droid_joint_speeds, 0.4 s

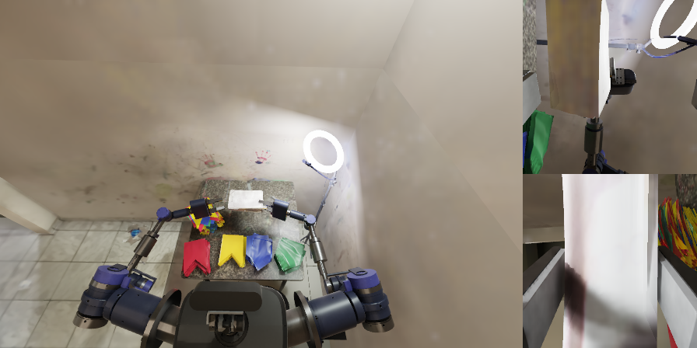R joints 115 -81 -85 -67 94 62 7, 580 -78 230, 34 94 -4, -6 -2 -100, 42. L joints 68 74 -81 -82 -101 51 -17, 561 157 254, 29 -96 -1, 3 0 100, 82. Camera -96 -66 1356, 63 -1 -78, 1 -100 2

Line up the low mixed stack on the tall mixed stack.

[0.00, 0.00, 0.00, 0.00, 0.00, 0.00, 0.00, 1.00, 0.17, -0.49, 0.01, -0.62, 0.25, -0.24, -1.03, 0.09]
